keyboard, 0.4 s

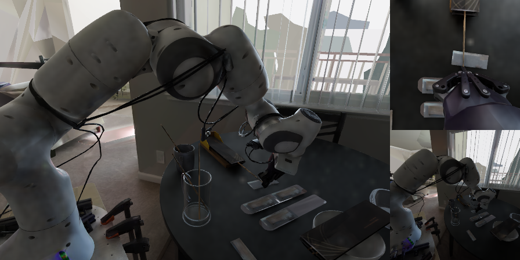R 276 534 720, -18 93 31, 89 2 46, 0. Camera 562, 0 39 92, 100 -1 0

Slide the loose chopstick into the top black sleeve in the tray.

> a6 w12 x1
